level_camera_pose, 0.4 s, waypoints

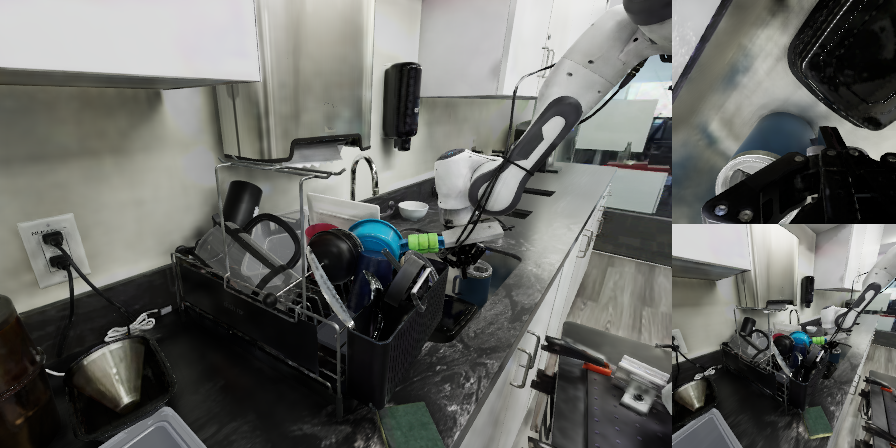R 352 444 803, 23 97 4, -97 22 8, 0. Camera 570, 0 34 94, 100 1 0
R588611451523597504403522508000

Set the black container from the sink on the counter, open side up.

R595616452535593507407534511000
